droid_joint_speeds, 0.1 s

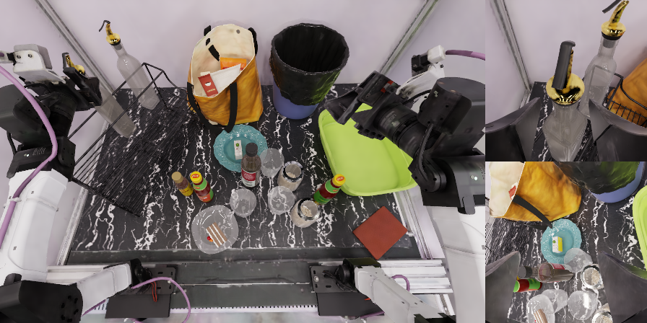R joints 2 67 83 -37 -13 30, 341 -233 384, 90 27 -35, 5 -85 -53, 86. L joints 13 78 70 7 8 0, 452 387 374, 100 8 -1, 8 -100 1, 57. Camera 28 -13 780, 43 1 -90, -1 -100 -2

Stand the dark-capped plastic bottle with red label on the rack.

[0.00, 0.00, 0.00, 0.00, 0.00, 0.00, 0.00, -0.02, -0.63, -0.31, -0.33, 0.02, 0.01, 0.33]
